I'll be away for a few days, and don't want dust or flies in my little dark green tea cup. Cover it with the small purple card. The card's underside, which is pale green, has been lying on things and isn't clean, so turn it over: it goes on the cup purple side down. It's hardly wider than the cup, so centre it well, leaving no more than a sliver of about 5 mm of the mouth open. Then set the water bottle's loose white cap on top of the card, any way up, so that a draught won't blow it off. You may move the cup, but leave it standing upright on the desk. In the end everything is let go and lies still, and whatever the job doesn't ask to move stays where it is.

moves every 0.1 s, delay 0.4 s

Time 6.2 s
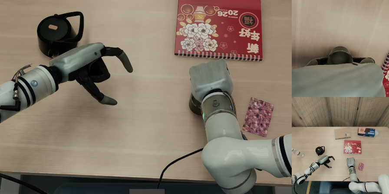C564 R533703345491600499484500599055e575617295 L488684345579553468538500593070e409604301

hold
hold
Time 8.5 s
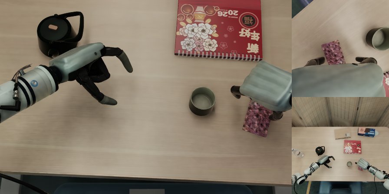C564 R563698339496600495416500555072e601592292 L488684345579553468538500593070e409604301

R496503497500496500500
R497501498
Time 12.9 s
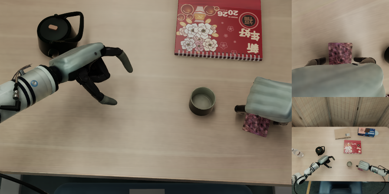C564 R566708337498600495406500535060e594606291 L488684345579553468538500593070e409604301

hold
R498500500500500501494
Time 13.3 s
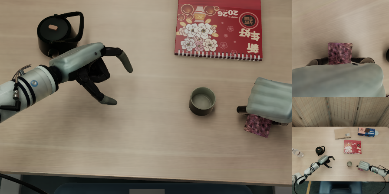C564 R566708337499600495406500535051e595606291 L488684345579553468538500593070e409604301

R498500500500500500504
hold
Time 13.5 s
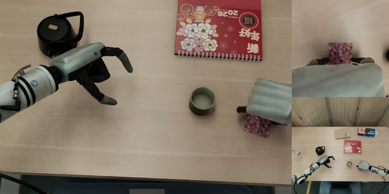C564 R566708337499600495406500535051e595606291 L488684345579553468538500593070e409604301

R498500500500500500490
hold
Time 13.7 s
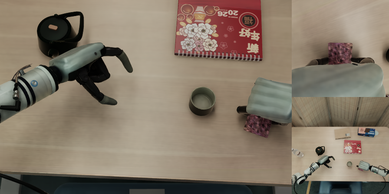C564 R566708337499600496406500535051e595606291 L488684345579553468538500593070e409604301

hold
hold
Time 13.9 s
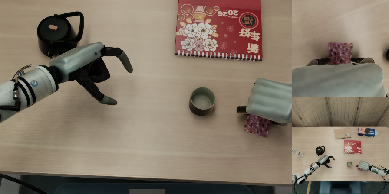C564 R566708337499600496406500535051e595606291 L488684345579553468538500593070e409604301

hold
hold
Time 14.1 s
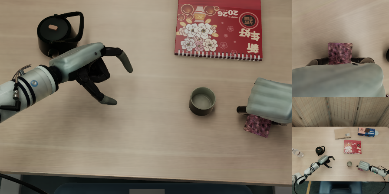C564 R566708337499600496406500535051e595606291 L488684345579553468538500593070e409604301

hold
R498498500
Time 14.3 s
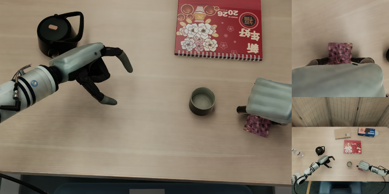C564 R566708337499600496406500535051e595606291 L488684345579553468538500593070e409604301

R498495500
R499491501
R501488503
R501485504
R501483504
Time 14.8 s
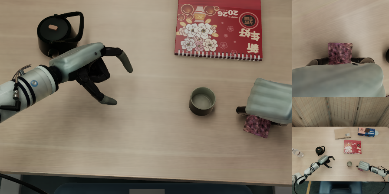C564 R565708336498600495406500535051e595605291 L488684345579553468538500593070e409604301

R502488505
R501495504
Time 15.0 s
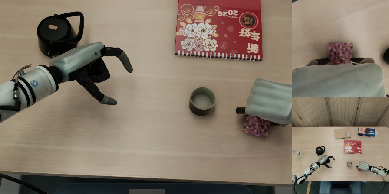C564 R565706336499600495406500535051e596602292 L488684345579553468538500593070e409604301

R500498502
R500498503
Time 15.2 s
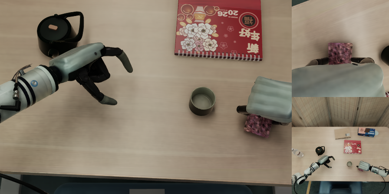C564 R565703336498600495406500535051e597599293 L488684345579553468538500593070e409604301

R501498503
R501498503
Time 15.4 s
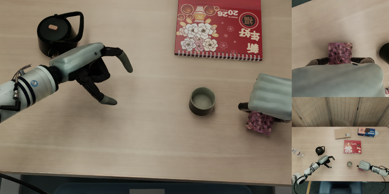C564 R565702336499600495406501535051e597598294 L488684345579553468538500593070e409604301

R500499502
R500499502
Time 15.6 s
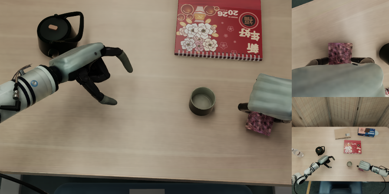C564 R565702336499600495406500535051e597598294 L488684345579553468538500593070e409604301

hold
hold
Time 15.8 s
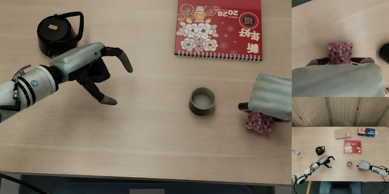C564 R565702336499600495406501535051e597598294 L488684345579553468538500593070e409604301

hold
hold
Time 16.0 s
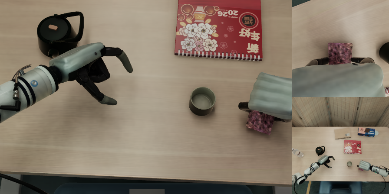C564 R566702337499600495406500535051e597598294 L488684345579553468538500593070e409604301

R497495500496504505490
R495489500492508510490
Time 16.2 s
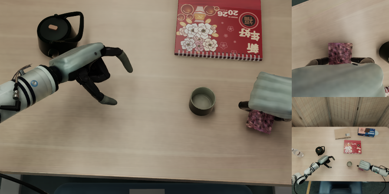C564 R565702337499600495406500535051e597598294 L488684345579553468538500593070e409604301

R488484502490510512490
R483482502488512514490
R478482503487513515490
R477483503488513515490
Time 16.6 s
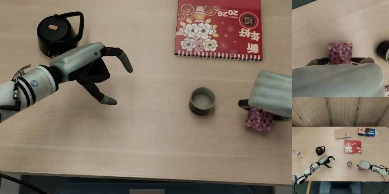C564 R564699337490599490409495541051e597597294 L488684345579553468538500593070e409604301

R476485504488513515490 L501498499499498497500
R476486503487513515490 L503496499497496493500
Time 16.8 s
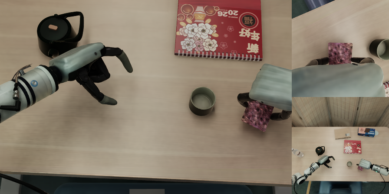C564 R560696337479596482414490549051e597596294 L488684345579553468538500593070e409604301

R475486503487513515490 L505495498496494490500
R475486503487512515490 L506494497496493489500
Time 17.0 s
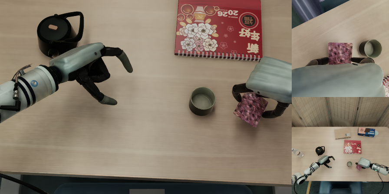C564 R555692338466591476420485559051e597596295 L488684345579553468538500593070e409604301

R476487504487513515490 L507494497495492489500
R475488503487513514490 L506494498495492489500
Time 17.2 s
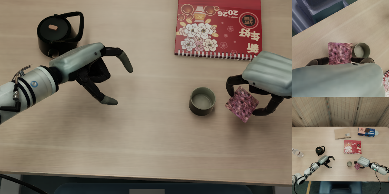C564 R550689339453583472428483568051e597595295 L489683345582548469535500594070e409605300

R473489501487513515490 L508493497495492488500
R474488502487513515490 L508494497495493489500
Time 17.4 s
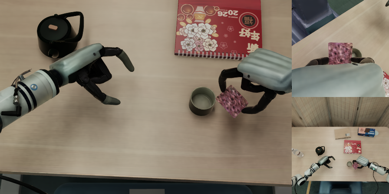C564 R545686339441574469437482576051e597595296 L490682344587541471531501595070e409608299

R474489502487513515490 L508494498495493489500
R474489502487513515490 L507494498495492489500
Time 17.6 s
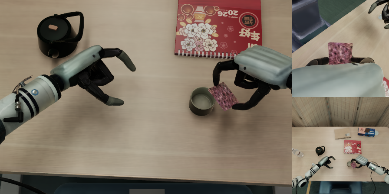C564 R540683340430564469447483583051e596595296 L492681344591533475526502597070e409610297

R473489501486513516490 L508495498495492488500
R474490501486514516490 L509495498495492488500
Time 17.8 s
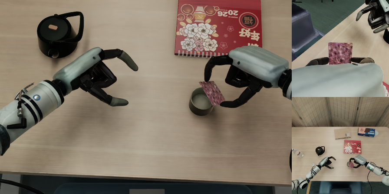C564 R534680341421553470457485589051e596595296 L493680343594525478521504598070e409613295

R474490501486514515490e502510493 L509496498496492489500
R474490501486513515490 L508496499495492489500
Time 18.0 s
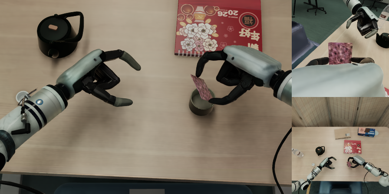C564 R529678342413541474467489594051e596596296 L495679343597517483517506598070e410616293

R477491501487512515490 L508498500495493489500
R479492501487512514490 L507499500496493490500
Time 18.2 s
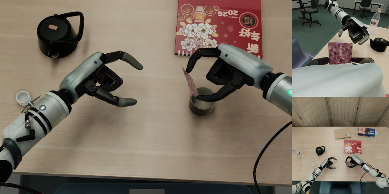C564 R523675342406528480477495597051e596598295 L497678342599509487512509599070e411619291

R484495500489510512490 L506500500497494492500
R488497500491509510490 L504499500496495492500
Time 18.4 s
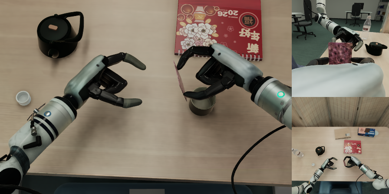C564 R518673343402516487487502599051e595600294 L499677342600500492507511599070e413622288

R494499499495505506490 L501500501498497496500
R498500499498501502490
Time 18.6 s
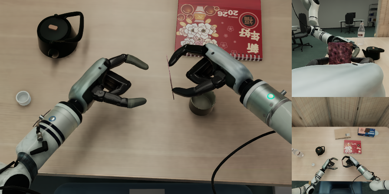C564 R514671343400505494495510599051e595602293 L500677342600493497504514599070e415625286

L498500501
L499500501
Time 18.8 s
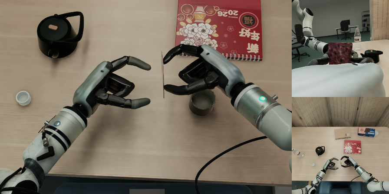C564 R511670344400497501500516599051e594604293 L501676342599487501502517599070e416626285

hold
hold
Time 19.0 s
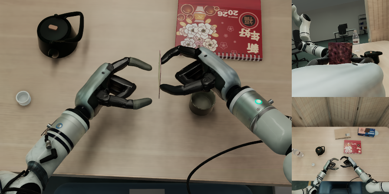C564 R511670343400495502501517598051e594605292 L501676342599487501501517599070e417627285

hold
hold
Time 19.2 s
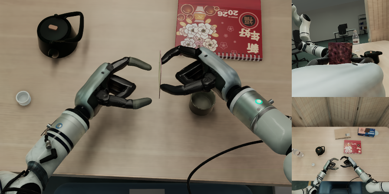C564 R511670343400495502501518598051e594605292 L501676342599487502501517599070e417627284

L504500500
L509499501
L508499500
L508499499
L509499499
L510499500
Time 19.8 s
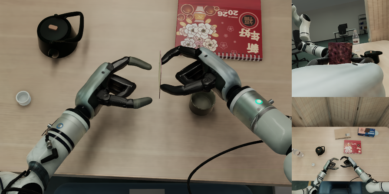C564 R511670343400495502501518598051e594605292 L502677342599487502500517599070e418628284

L508499500
L507500499
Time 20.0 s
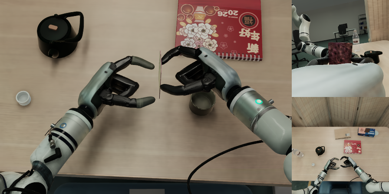C564 R511670343400495502501518598051e594605292 L503676342599487502500517599070e418628284

L507500500
L506500500500500500486
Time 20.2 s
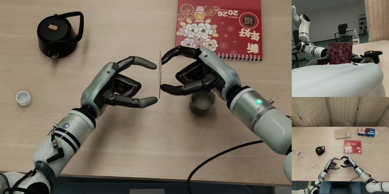C564 R511670343400495502501518598051e594605292 L505676342599487502500517599070e419628284

L503499500500500500486
L501500499500500500482
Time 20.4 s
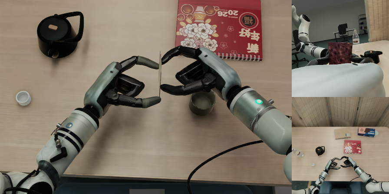C564 R511670343400495502501518598051e594605292 L506676342599487502500517599070e420629285

L501499499500501500487
L501499499500501500491e502497506
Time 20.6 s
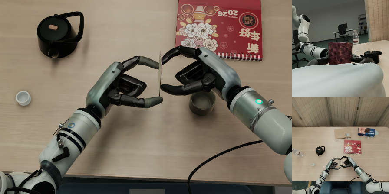C564 R511670343400495502501518598051e594605292 L507676342599487503500517599062e421629284

L501500499500501500491e502497506
L501500499500501500491
